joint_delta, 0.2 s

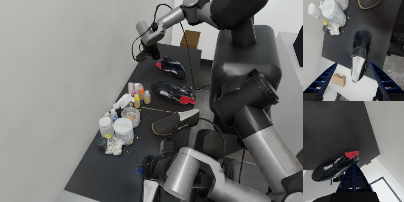R joints -82 -61 87 -79 109 -88 82, 429 -414 152, 0 -51 -86, 76 -56 33, 0. L joints 42 52 35 -139 -102 -69 -18, 220 341 156, 39 -29 -88, -91 -26 -32, 102. Camera 122 687 922, 20 -67 -71, -96 -29 0

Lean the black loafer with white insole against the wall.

R473500541508485511499500 L503502497499495498504500
